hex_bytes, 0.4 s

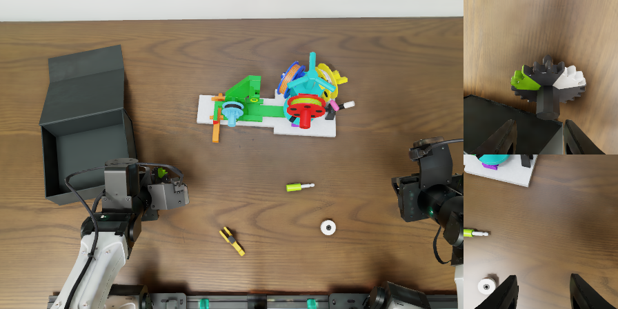R 310 701 191, -11 81 57, 98 0 19, 36. L -198 847 225, 6 83 55, 12 54 -83, 32. Camera 915, -2 94 33, 100 2 0

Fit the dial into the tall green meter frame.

8008008008008008009BA7F98028188068047FAA78
